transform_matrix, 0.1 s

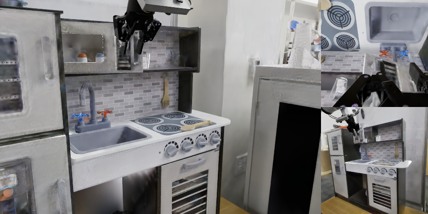R 673 119 279, 47 2 -88, -4 100 0, 48. Camera -2 473 273, 81 -55 -21, -56 -83 0
matrix: -0.882 -0.035 0.471 0.673 -0.031 0.999 0.017 0.119 -0.471 0.000 -0.882 0.279; gripper: 0.048

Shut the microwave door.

matrix: -0.877 -0.104 0.469 0.705 -0.093 0.995 0.047 0.106 -0.471 -0.002 -0.882 0.279
